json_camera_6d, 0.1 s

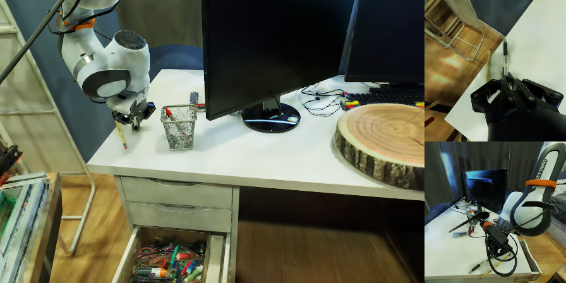R -252 -54 924, -19 53 83, 88 -28 38, 14. Camera 492, -1 -82 -57
{"arm": {"position": [-0.252, -0.054, 0.924], "rotation": [-0.429, -0.803, 0.412, 0.882, -0.276, 0.381], "gripper": 0.014}}

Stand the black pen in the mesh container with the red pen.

{"arm": {"position": [-0.251, -0.054, 0.922], "rotation": [-0.436, -0.794, 0.423, 0.881, -0.281, 0.381], "gripper": 0.000}}
